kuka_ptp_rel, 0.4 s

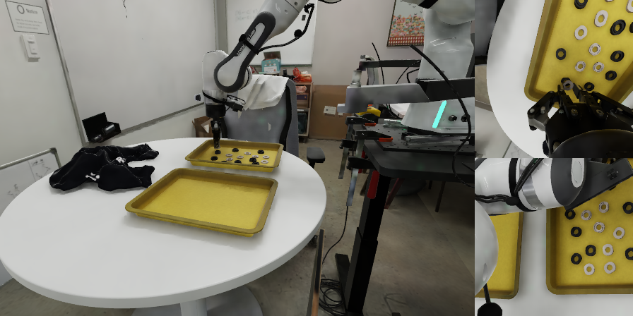R joints -2 62 -1 -82 2 145 -22, 698 -31 39, 1 0 -100, -32 95 0, 26. Camera 403 872 342, 21 -91 -36, -97 -22 -1

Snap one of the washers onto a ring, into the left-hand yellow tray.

PTP_REL {A1 0.02, A2 0.05, A3 -0.09, A4 0.11, A5 0.11, A6 -0.06, A7 -0.12}
GRIP(0.2)
